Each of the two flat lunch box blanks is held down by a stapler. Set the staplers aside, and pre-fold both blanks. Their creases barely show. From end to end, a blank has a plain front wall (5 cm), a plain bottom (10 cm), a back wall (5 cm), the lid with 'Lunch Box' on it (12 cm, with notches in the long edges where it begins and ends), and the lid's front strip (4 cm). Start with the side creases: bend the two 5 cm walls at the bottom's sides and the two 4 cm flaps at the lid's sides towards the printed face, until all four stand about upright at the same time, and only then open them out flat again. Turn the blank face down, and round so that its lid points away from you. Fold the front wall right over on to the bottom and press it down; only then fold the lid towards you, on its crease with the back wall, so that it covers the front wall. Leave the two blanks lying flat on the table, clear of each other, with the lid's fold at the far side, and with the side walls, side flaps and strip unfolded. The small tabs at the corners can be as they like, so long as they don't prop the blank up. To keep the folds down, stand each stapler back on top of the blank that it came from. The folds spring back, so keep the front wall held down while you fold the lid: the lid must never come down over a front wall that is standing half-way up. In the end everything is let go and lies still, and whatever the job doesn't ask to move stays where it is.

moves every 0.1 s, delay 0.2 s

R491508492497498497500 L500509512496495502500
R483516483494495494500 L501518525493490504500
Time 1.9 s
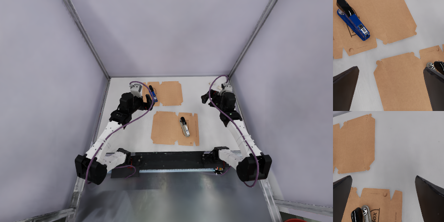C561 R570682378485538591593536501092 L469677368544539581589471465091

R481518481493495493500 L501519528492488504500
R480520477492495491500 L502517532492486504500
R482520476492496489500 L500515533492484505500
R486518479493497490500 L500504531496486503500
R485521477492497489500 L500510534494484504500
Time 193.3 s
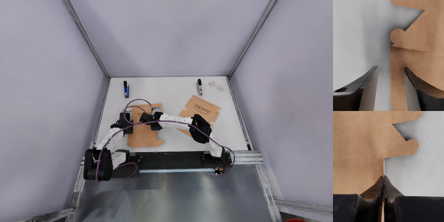C561 R482729343498589545600499506002 L426734338484588544599515506036

R497502500 L504503496
R497500499 L504504495
R498500499 L505504495498501498500
R498499499 L505503495498501498500
L505504495498501497500
L505503495498501497500
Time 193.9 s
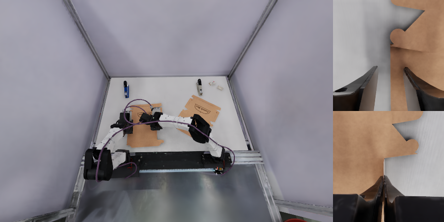C561 R481730343498589545600499506002 L425734339483588544599516506036

L505503495498501497500
R503500500500500508499 L506503495498502497500
R507500501500501516499 L506503495498502497500
R509499501501501524499 L506504495498502497500
R509498502501500528499 L506504494498501497500
R508498502503500527499 L506504494498501497500
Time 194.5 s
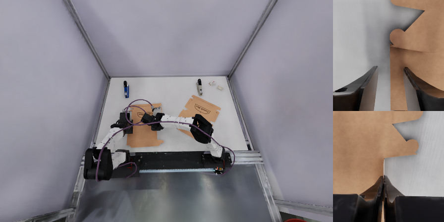C561 R481730343491588546600508505002 L425734339482588544598516506036

R509498504504501527499 L506504494498501497500
R509499505505502526499 L506504494497501497500
R509499506506503527499 L506505493497501497500
R508500507506504527499 L506504493497501497500
R508500507506505527499 L506503494498501497500
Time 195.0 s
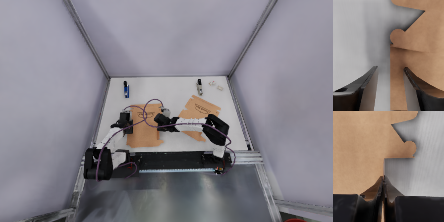C561 R484731343461579547591542504002 L425735339483588544598516506036

R514499502504503515521 L506504494498501497500
R520498496502501504521 L506504494498501497500
R526496497500500490538 L506504493498501497500
R532494497499499480521 L506504493497501497500
R533498498497498471516 L506505493497501497500
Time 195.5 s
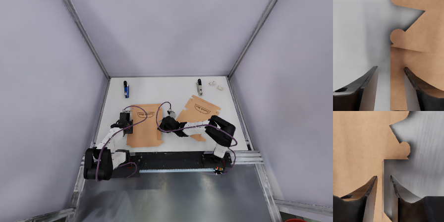C561 R486731343445567550578562504024 L425735339482588544598516506036

R532501499497498465500 L505505493497501497500
R533506498497498461500 L505504493498501497500
R537516494496499457500 L505504494498501497500
R539527489495499454500 L506505493497501497500
R542529487495499452500 L506505493497501497500
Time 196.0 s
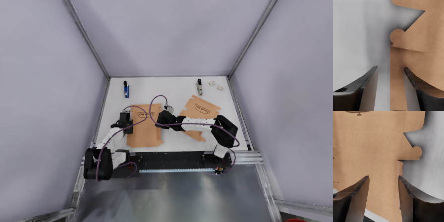C561 R484721345455574549587549505043 L425735339482588544598516506036

R544528489497500455500 L506504493497501497500
R544527491499500457500 L506504494498501497500
R547528492500500464500 L506504493497501497500
R546527493500500469500 L506504493497501497500
R545523494500500475500 L506504493497501497500
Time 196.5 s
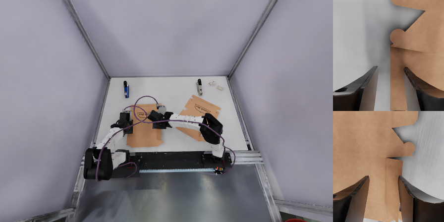C561 R484726344482587545598518505043 L425735339482588544598516506036

R539518497501500480500 L506504493498501497500
R533515498502500483500 L506504493498501497500
R531515498502499485500 L506504493497501497500
R531518498501499485500 L505505493497501497500
R531519497501499486500 L505505493497501497500
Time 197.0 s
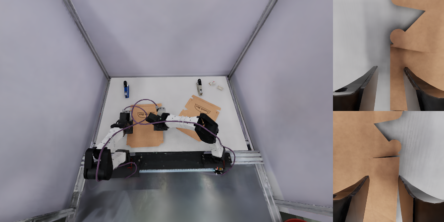C561 R488731343492589545600506505043 L425735339482588544598516506036

R531518497501499486500 L506504493497501497500
R531517497501499485500 L506504493497501497500
R531514497501499485500 L506504493497501497500
R530513497501499486500 L506504493498501497500
R530512498501499486500 L506504493497501497500
